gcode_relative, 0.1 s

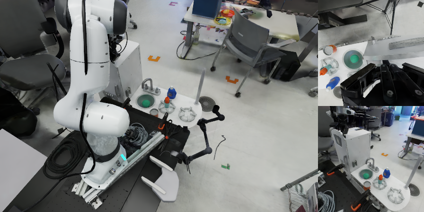R 496 350 394, -12 2 -99, 13 99 1, 0. Camera -208 -369 1154, 55 29 -78, 47 -88 0

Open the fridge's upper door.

G91 G1 X1.4 Y1.3 Z-1.9 A0.1 B0.1 C-0.6 S0.0
